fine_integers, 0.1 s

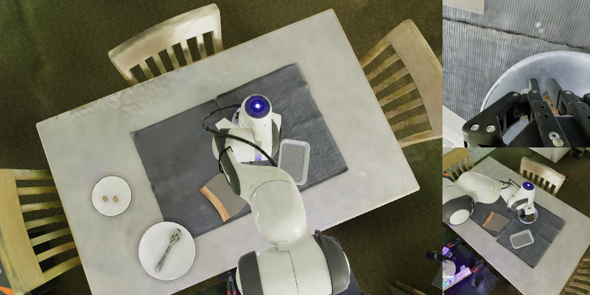R 638 -145 33, -1 1 -100, 98 19 -1, 20. Camera 451 32 1294, 13 -5 -99, -38 -93 0
63796,-14460,3301,-19896,-24170,-36,1983

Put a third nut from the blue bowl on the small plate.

64936,-14517,2396,-20213,-24096,31,1910
